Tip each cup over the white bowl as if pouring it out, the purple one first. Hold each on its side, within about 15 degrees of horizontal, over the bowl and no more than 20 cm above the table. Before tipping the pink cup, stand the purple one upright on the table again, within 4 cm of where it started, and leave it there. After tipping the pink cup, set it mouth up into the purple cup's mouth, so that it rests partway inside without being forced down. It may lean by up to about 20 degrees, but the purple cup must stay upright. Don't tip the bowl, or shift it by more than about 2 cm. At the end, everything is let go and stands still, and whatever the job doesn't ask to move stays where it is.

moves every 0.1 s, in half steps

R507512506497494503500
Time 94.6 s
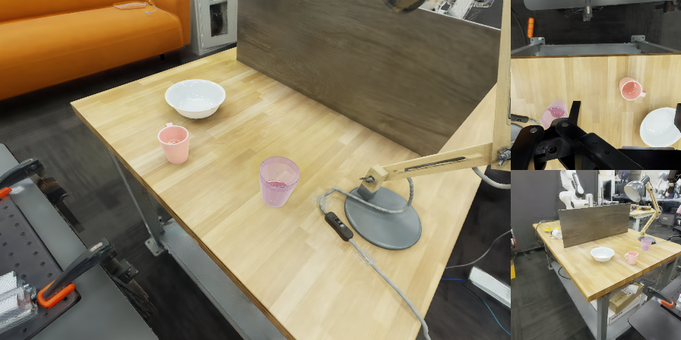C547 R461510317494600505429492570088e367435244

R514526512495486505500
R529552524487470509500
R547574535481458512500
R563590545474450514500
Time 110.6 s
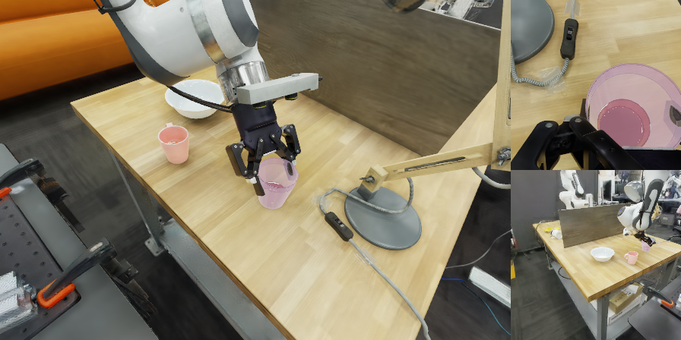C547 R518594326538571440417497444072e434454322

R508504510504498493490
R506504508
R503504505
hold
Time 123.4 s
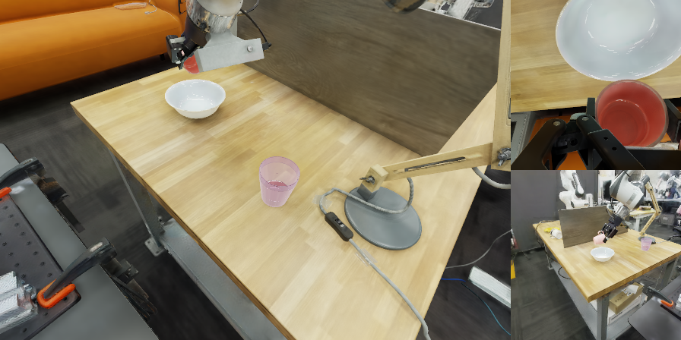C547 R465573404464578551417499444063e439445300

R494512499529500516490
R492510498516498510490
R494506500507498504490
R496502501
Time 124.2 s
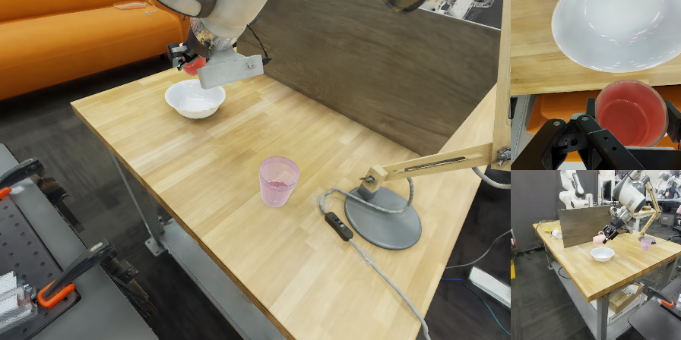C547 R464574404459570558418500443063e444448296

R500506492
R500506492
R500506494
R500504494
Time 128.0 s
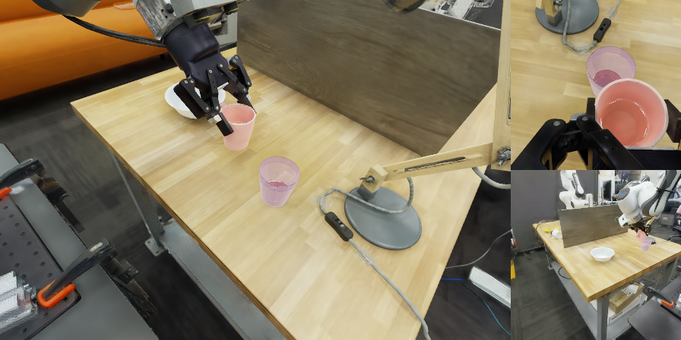C547 R499568340558571460446497416063e414433304

R504492507505498495490
R501494504
R500496502
hold
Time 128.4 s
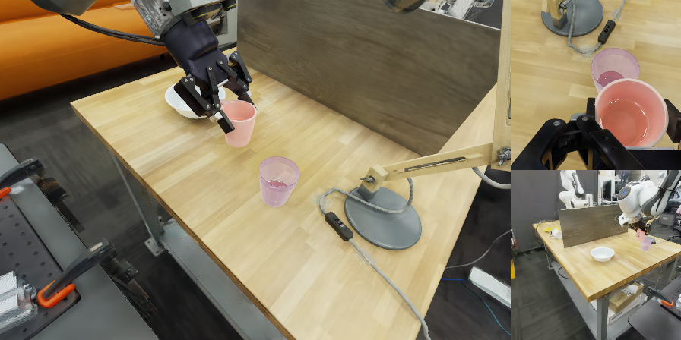C547 R499567341559571462446500416063e413433303

hold
hold
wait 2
R523502489
R546504481
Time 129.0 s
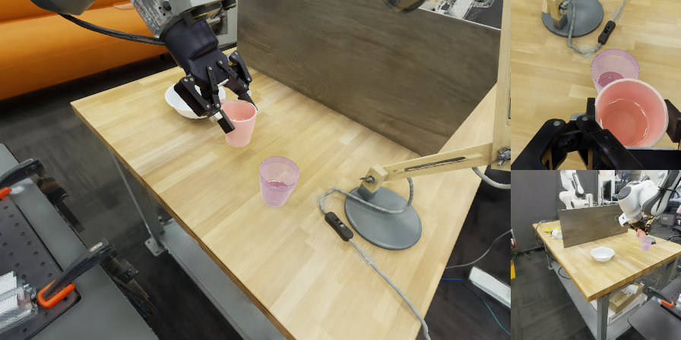C547 R500567340560571462446500416063e414433302

R582504461
R610506448
R615516447
R609528452
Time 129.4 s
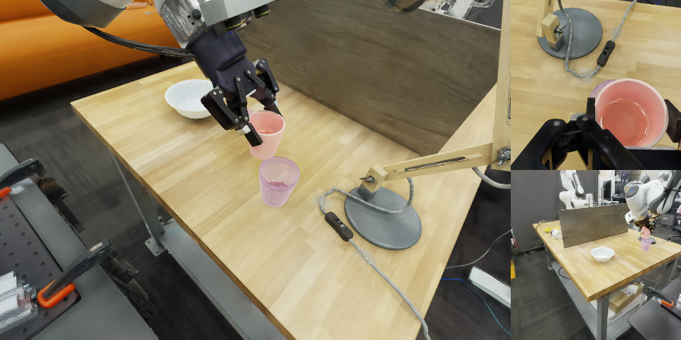C547 R513567331559571462445502417063e418434301

R577556474
R550578492495496503490
R526580511496498501490
R516574519
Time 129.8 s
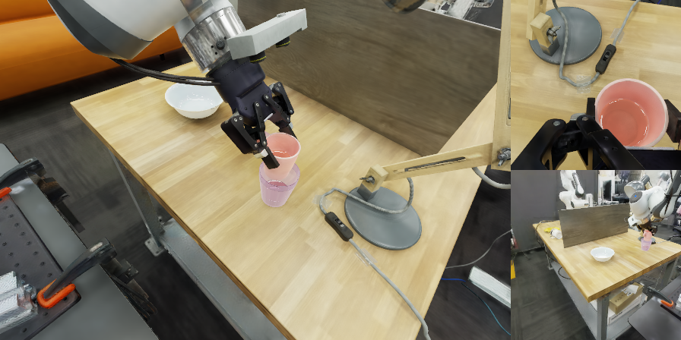C547 R518575327559572462445500416063e423438305

R506556516
R500540515
R500524515
R505512514
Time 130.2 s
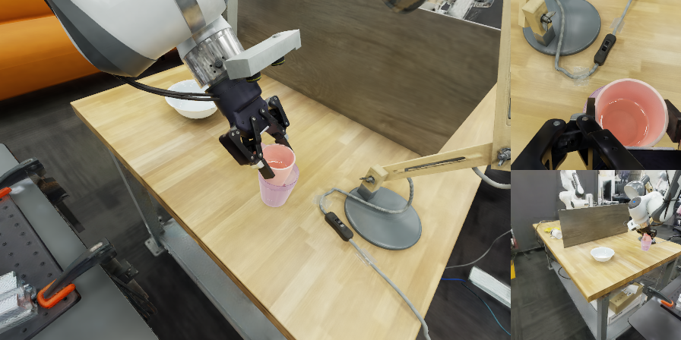C547 R517580327558572462445500416063e426440308

R507508514
R507508512
R507508512
R507508512
R507506512
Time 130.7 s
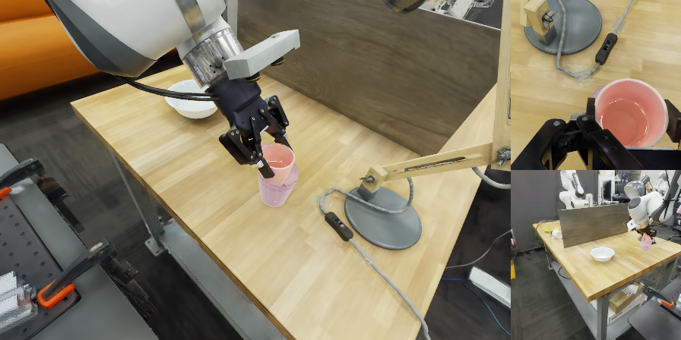C547 R517580328559572462445500416063e426441309

R506506508
R505504503
R504502501
hold
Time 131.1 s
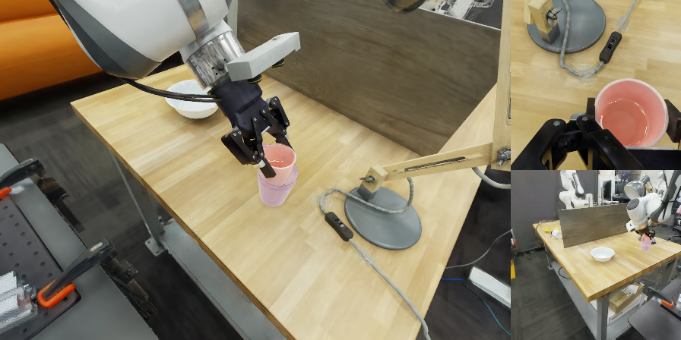C547 R518582329559571462446500416063e426442310

R500496498
R499496496
R499496496
R499496498
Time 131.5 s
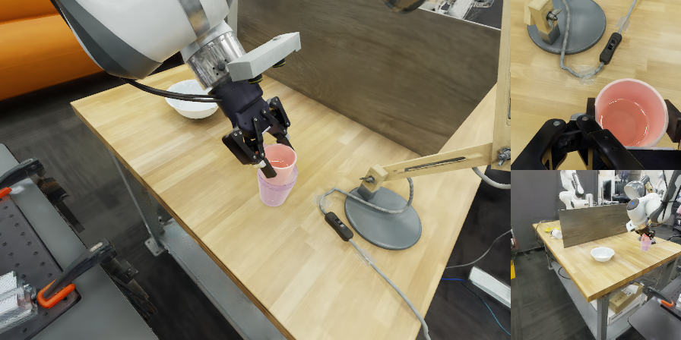C547 R518582329559571462446500416063e427442310

R499496498
R498496500
R498496500
R498496500
R498496500500500500525
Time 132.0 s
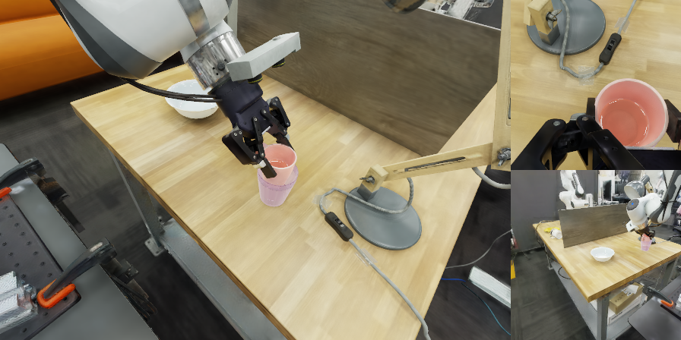C547 R518581329559571462446500416063e427442310

R498496500500500500525
R498496500500500500525
R498498500500500500518
R496500499500500502509
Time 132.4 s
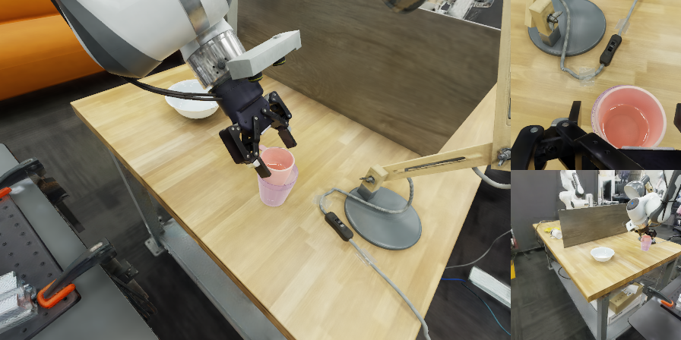C547 R518581329560570462446500416087e426442310

R497502497
R497502497
R497502497
R497502497
R497502497
R497502497
R497502497
R477478500
R460456504
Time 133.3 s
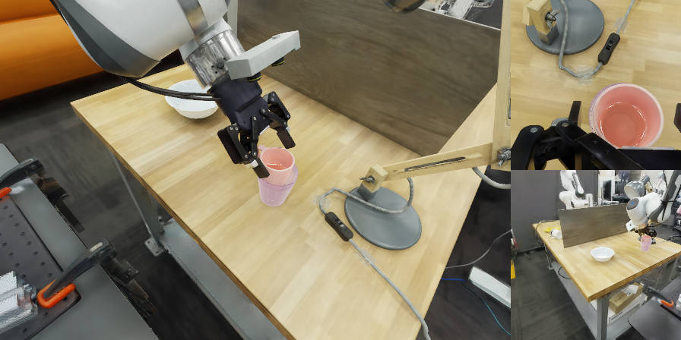C547 R518581329559571461445500416087e426442310

R435420521
R416394536
R412384544
R413386542
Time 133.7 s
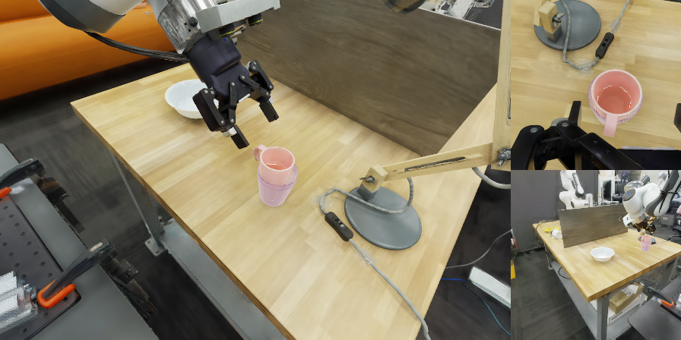C547 R507568335559571461445499416087e417434303

R440414534
R465442530
R487472517
R499492510
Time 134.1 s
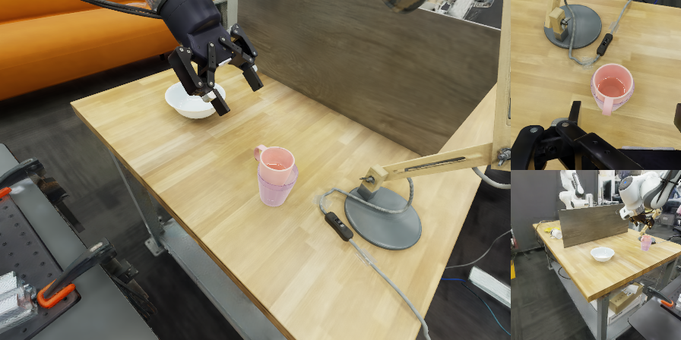C547 R500558340559571461446500416087e410430296

R503500505
R503502503
R503502503
R505502505
R505502505
R505502505
R505502505
R505502505
R505502505
R505502503
R503502503
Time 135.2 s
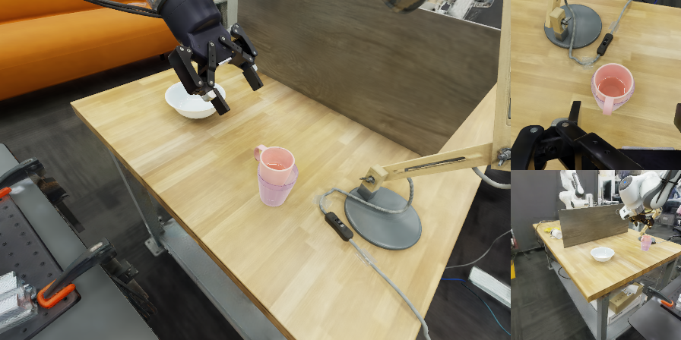C547 R501558340559571461446499416087e410430297

hold
hold
hold
hold
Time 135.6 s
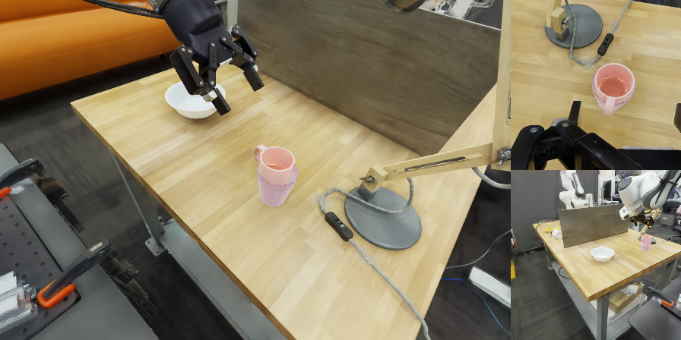C547 R501558340559571461446499416087e410430297

hold
hold
hold
hold
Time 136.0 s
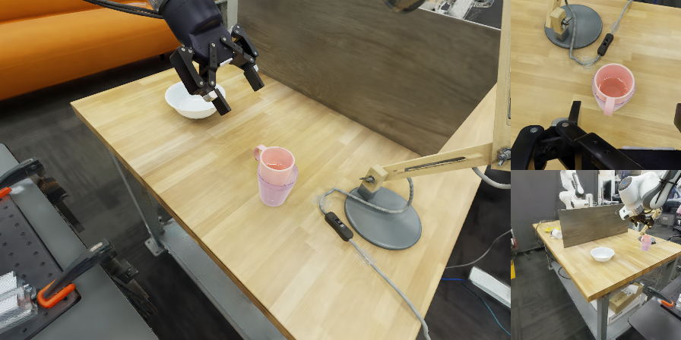C547 R501558340559571461446499416087e410430297

hold
hold
hold
hold
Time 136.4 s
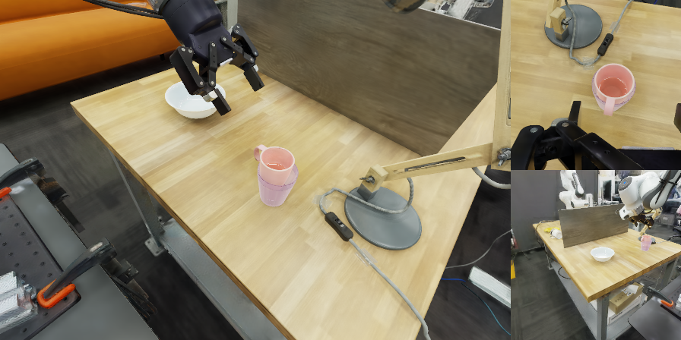C547 R501558340559571461446499416087e410430297

hold
hold
hold
hold
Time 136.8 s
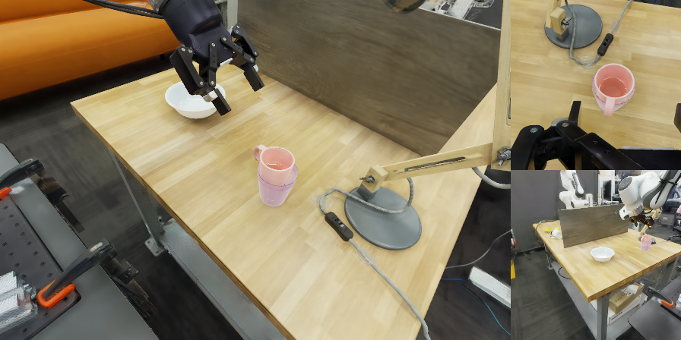C547 R501558340559571461446499416087e410430297

done
